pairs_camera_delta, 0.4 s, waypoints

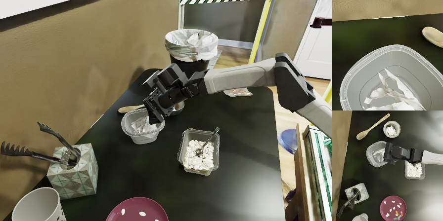R -42 31 809, -68 33 65, 41 -56 72, 57. Camera 641, 0 -79 -61

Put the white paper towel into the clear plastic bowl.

position x=+36 y=-49 z=-59 rotation rx=+0.5 ry=-0.9 rz=+1.2 grip=+17
